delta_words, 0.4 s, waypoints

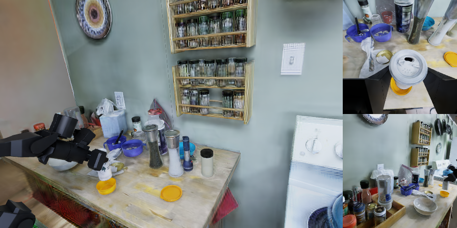R -299 387 636, 44 64 64, 83 0 -56, 44. Camera 533, -3 35 94, 100 10 0

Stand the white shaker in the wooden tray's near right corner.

R left 7 up 20 away 37 ccw 4 close 11
